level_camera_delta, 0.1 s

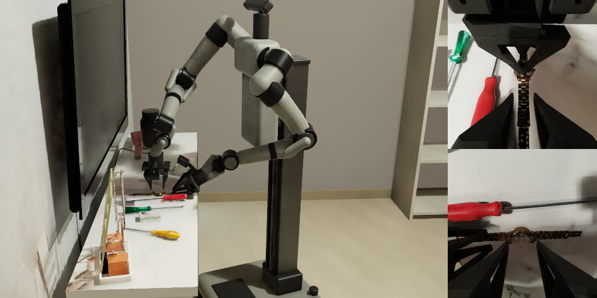R -251 789 1749, -1 100 1, -100 0 -3, 44. L -184 808 1753, -86 50 -3, -4 -1 100, 31. Base. Camera 824, 0 34 94, 100 0 0

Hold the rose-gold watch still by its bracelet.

R502503500500501499501 L501504500500500500501 B500500500
